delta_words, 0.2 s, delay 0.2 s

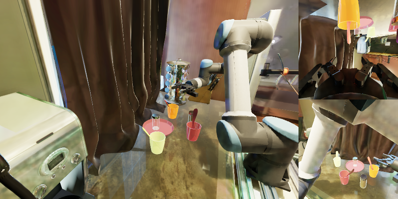R 185 306 903, -85 8 -52, 52 0 -85, 85. Camera 504, 0 39 92, 100 -1 0

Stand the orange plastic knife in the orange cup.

R right 4 up 8 away 3 tipaway 0 open 1
